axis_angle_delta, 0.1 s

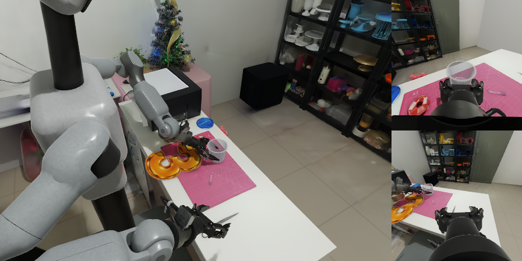R 297 -322 188, 78 25 -58, 31 -95 1, 89. L 531 45 40, 73 -42 -53, -50 -86 -1, 82. Camera 20 -681 926, 36 68 -64, 88 -47 0

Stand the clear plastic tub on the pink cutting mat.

left position: -0.1 0.0 -0.6; rotation: -0.56 0.83 -0.03 0.1; gripper: 7.5
